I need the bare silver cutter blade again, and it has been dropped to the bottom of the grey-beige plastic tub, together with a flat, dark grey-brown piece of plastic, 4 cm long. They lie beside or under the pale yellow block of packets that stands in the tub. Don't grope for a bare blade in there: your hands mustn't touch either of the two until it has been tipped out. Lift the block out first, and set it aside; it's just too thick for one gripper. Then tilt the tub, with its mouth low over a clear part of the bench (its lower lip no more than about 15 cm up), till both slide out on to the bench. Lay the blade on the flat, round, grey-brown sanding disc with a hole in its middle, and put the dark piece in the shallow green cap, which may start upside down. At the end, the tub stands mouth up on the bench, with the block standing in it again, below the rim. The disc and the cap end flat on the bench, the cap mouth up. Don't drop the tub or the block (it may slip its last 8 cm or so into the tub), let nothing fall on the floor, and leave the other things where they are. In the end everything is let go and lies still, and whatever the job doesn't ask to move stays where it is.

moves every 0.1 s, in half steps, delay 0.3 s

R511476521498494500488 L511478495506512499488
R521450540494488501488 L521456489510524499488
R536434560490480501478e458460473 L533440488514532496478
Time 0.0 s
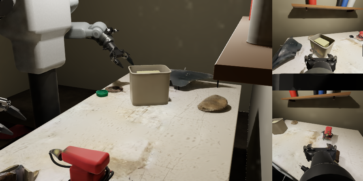C519 R420589424581559500500501400090e317569501 L493588601562558447438495422089e363546661

R541434572488476501484e449450464 L537442487516534496484e617446603
R535456574489476505479 L535454492514530496479e606432590
R532468567490478503486 L526472497512524499486
R532472563490480501492e470462467 L522478495510522499491
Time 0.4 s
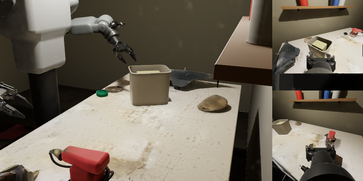C519 R426577434581559507511496401066e314565498 L498577597550562440422501437067e377543673

R523480543494488501500e464454470 L516484498506514499500e549450534
R518490548495484505490 L516486498506512497490e548442532
R527488557493482505490 L516490498510518499490
R534482566490480503493e482462454 L519484494510520499493
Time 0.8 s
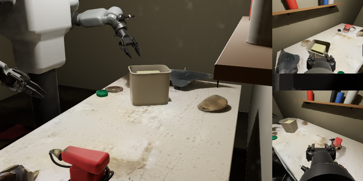C519 R433571446579560513523490403053e308559491 L502572595541565437414506450053e395532685

R526486547494484501500e477456460 L516488498506512499500
R520496552494482503492 L516492498506512499492e542458515
R527494557492482503492 L518490496508516499492e552450516
R535490568490480501495 L520490496508518499495
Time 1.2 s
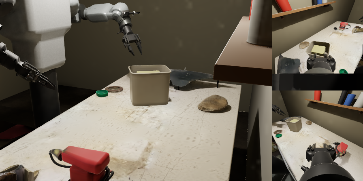C519 R438568456576562519534487407044e306553484 L505569594534569436408510461043e406523690

R526492547492484501500e500468452 L514496498504512500500
R526494549494484501494e501462443 L514498500506512499494
R527500559490480503494 L514498496508516499494
R533496573490476503500 L520494496508516499495e551466502
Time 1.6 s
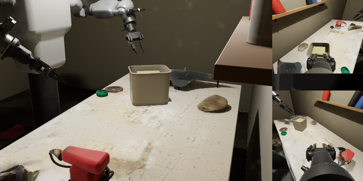C519 R445566468573563525545482413036e307548474 L508567593527572436404512473036e416516692

R524494551494484501500 L514496498506510499500e534472500
R524496549494484501495e523464437 L512498499506510499494
R531498559492482501495e534450417 L512500497506514499495
R531504571488476503500 L518498496506516499500
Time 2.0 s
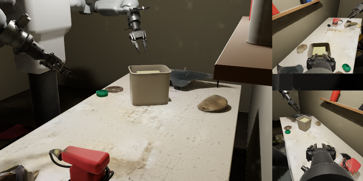C519 R449566477569566530555478419031e310542462 L511566592522574437403514483031e424512692

R521502554492482501500 L514500498504510500500
R522500552492482501495 L514500498506510499495
R530500561492480501495e569420407 L514502498508514499495
R533500569490478501500e592382392 L518500496508516499500
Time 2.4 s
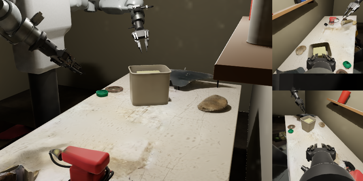C519 R455566488565568534564475427026e318534448 L513566591516576438401515493026e431509691

R518506548491482505500 L512500499504510500500
R516506546488482503495 L514500498504510500495
R529502553488480501495 L514502498506514499495
R527510559486476504500 L518500496508516499500
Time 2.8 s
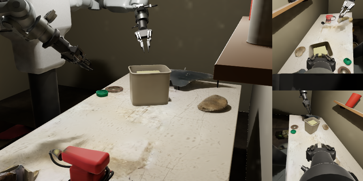C519 R461565500561569539572473436022e333515433 L515566589511579440401516503022e438506689

R514518531483484506500 L512502499506510499500
R513520539485482506495 L514502496506510499495
R527510555490480503495 L514502496506514499495
R532512563488478503500e641410529 L518502496508516499500
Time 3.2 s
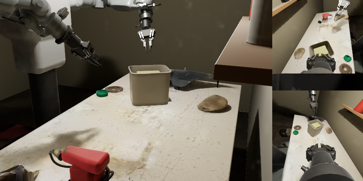C519 R467565510556572541579469446017e356483424 L518566588506581442402516513018e445503687

R520510546490484503500e600440526 L512504501506510501500
R520510546490484503500 L514504496506512499500
R529508557490482501500 L516508496506516499500
R534510566490478501500 L517508494508518499500
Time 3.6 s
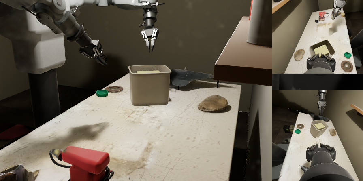C519 R473566521550575544585468458013e379466428 L521566587501584446404516523013e451500684

R522508550492484501500 L512508501506512501500
R524510547492484501495 L514508498506512501495
R529512557492482503495 L518510498508516499495
R534514566492480501500 L521512493510520499500
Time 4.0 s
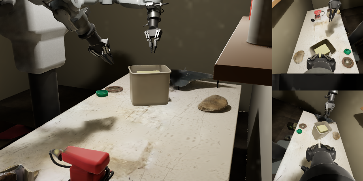C519 R478567531544578545589466470013e397459435 L523566586495586449408516535013e458497680

R524510549494484501500 L514510498508512499500
R522514548492484501500 L516512498508514499500
R531516557492482501500 L518516496508520501500
R534520566492480501500e577508555 L523518493510522499500
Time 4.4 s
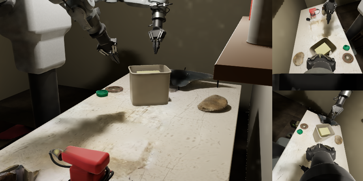C519 R484569542538580546593466483006e412457444 L526568585491589455412514546007e466494675

R524514545494486501500e551510536 L516514500508512499500
R519518544494488501495 L516518498508514501494
R526524549494486501495 L520524498510522499494e539474457
R524524551494484501500 L522524495510520499500e537472455
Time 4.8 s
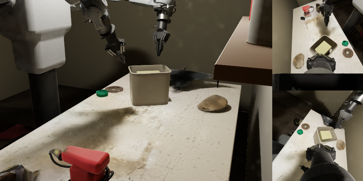C519 R489572552532583546594466495006e424457453 L530570583486591462420512558007e473491668

R517518536494488501500 L518514500506510499500
R514516529496492500500e530528514 L516512498506510499500
R513516525498494500500e527536505 L512516499506512499500
R509516525500494502500 L510516497506510499500
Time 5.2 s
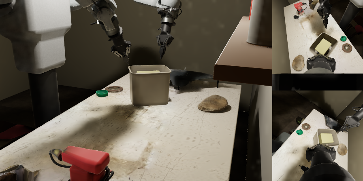C519 R494576560528585545594467505000e432459460 L533574582482593469428509569000e479488662

R508512519498494500500 L508514501504508502500e515482476
R508510517 L506512501504508502500e513478476
R506508513498496500500e514524500 L510508503504504500500
R503508512e511528495 L508506499502504498500
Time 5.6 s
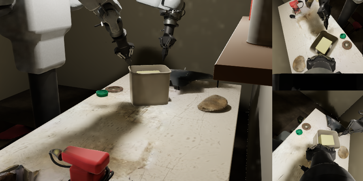C519 R496579564525586544594467510000e437464463 L535577582479594474435506575000e482486657

R506504513 L506506497
R505504509500498500500 L504508500502504500500
R505506509 L504508500502506502500e509482479
R503506508 L502506500e508478481
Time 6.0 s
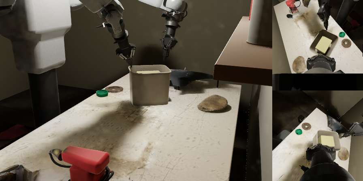C519 R497580566525586544594468511000e439466464 L536578581480595476436506577000e484484654

R501504506e505516495 L504502503
Re503514494
hold
hold
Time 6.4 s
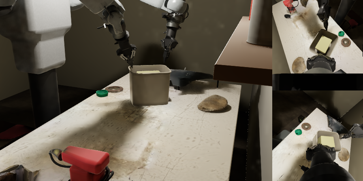C519 R497581567524587543594467513000e440467464 L537579581478595477438505579000e485482651

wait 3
Re500524484
Re501542474
hold
hold
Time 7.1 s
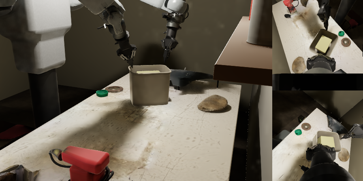C519 R497581567525587543594467513000e440470463 L537579581478595477438505579000e485482651

hold
hold
hold
hold
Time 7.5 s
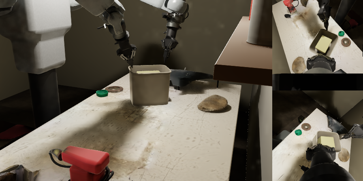C519 R497581567524586544594467512000e440473461 L537579581478595477438505579000e485482651

hold
hold
hold
hold
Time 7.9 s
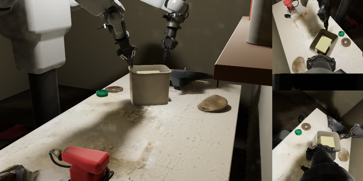C519 R497581567524586544594467512000e440475460 L537579581478595477438505579000e485482651

Re500524486
Re500542480
hold
hold
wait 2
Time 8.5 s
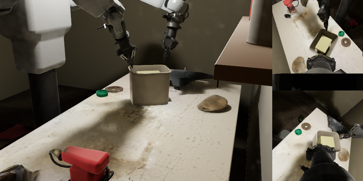C519 R497581567524586544594468512000e440478458 L537579581478595477438505579000e485482651

hold
hold
hold
R510516503500496500500 L501520494502498498500
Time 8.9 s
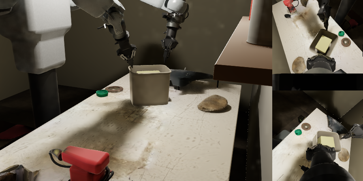C519 R497581567524586544594467512000e441479458 L537579581478595477438505579000e485482651

R521534506500492500500 L500540486502494498500
R517542510 L491546489
R510540515 L487542495
R504538520 L489540493
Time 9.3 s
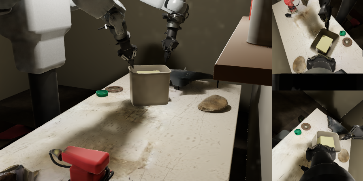C519 R500584568523586545593467515000e442481459 L538582579481595477437506577000e485482650

R504538518 L487540494
R506536517 L487538494
R508532517 L487536494
R512520513 L484524498
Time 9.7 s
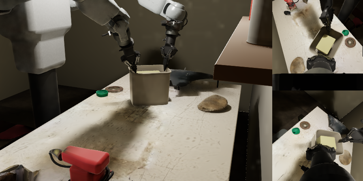C519 R502591571523586545593467515000e445485463 L536590578480595477436506577000e487485649

R515510508 L478512503
R519504504 L480502498
R518502502 L478502499
R518500500 L479502496
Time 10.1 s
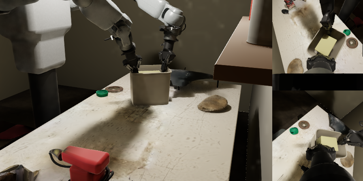C519 R504595573522587545593468516000e448488466 L534595576481595477436505577000e487486648

R516498498 L481502496
R516488498 L483492496
R516478498 L483482496
R518462498 L485468496
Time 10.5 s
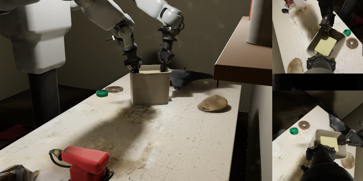C519 R504595574521587545594469516000e448488467 L533594577482596477435506576000e486485650

R518446502 L487460494
R518440502e491480489 L487456494
R518442502e491480491 L487458494
R518460502 L487476494
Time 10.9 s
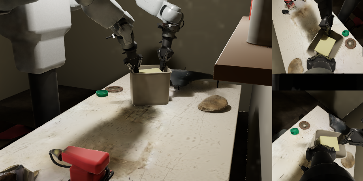C519 R504590574520587544594470516000e447485466 L533588577481596478436505576000e485484651

R518476500 L487492494e500490496
R516486500 L483500496
R516486500 L485502496
R516486500 L485502494
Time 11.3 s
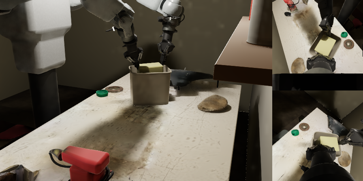C519 R504586574520587544594470517000e446483466 L533583577482596477435506576000e485482652

R516488502 L487502494
R516488502 L487500494
R516488502 L487500494
R516488502 L487502494
R516488502 L487502494
R516488502 L487502494
R516488502 L487502494
R516488502 L487502495
R516456502 L487470495
R516426502 L487440495
R520396502501502494500 L491412493
